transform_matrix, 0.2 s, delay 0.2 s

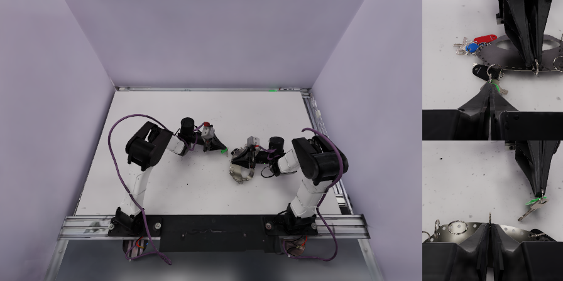R 270 -101 46, 10 98 -14, 99 -12 -9, 2. L 337 -52 55, -18 -98 -6, -98 18 -2, 2. Camera -110 11 854, 52 -1 -86, -1 -100 0
right matrix: 0.108 0.989 0.103 0.270 0.130 -0.117 0.985 -0.101 0.986 -0.093 -0.141 0.046; gripper: 0.002
left matrix: -0.034 -0.983 -0.182 0.337 -0.058 0.184 -0.981 -0.052 0.998 -0.023 -0.063 0.055; gripper: 0.002

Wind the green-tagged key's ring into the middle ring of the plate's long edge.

right matrix: 0.030 0.986 0.163 0.289 0.125 -0.166 0.978 -0.104 0.992 -0.009 -0.129 0.055; gripper: 0.000
left matrix: 0.089 -0.960 -0.264 0.306 -0.098 0.255 -0.962 -0.052 0.991 0.112 -0.071 0.040; gripper: 0.000
